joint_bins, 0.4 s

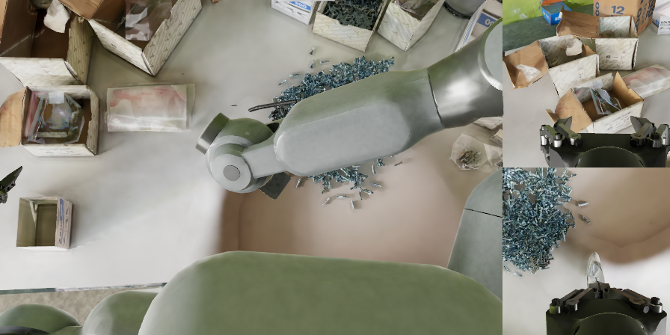R joints 41 76 -92 118 -38 33 -57, 338 35 90, 25 4 -97, -84 51 -19, 2. L joints 98 -67 -90 -115 -5 29 72, 288 464 145, 75 -28 -61, -37 -93 -3, 89. Camera 107 -3 1021, 22 2 -98, 7 -100 0

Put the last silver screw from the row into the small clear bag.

127 130 125 126 125 126 130 0 128 128 128 128 128 128 128 255
